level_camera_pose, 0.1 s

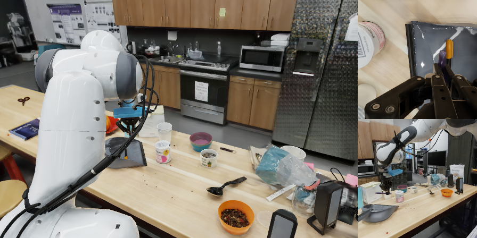R -237 541 945, -2 100 -2, -99 -3 -16, 9. Camera 679, -1 43 90, 100 3 0
R441635486498600498401497484009

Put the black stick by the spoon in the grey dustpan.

R438645490500600500403500476000
